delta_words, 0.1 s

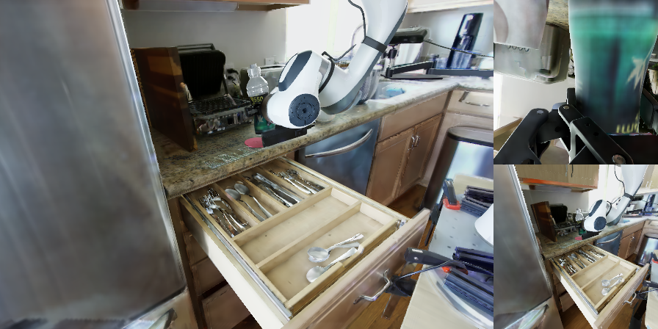R 38 212 829, -21 22 95, -96 14 -25, 62. Camera 340, -2 46 89, 100 4 0

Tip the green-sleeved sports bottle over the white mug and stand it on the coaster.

R left 12 down 11 tipaway 4 tipleft 6 close 40
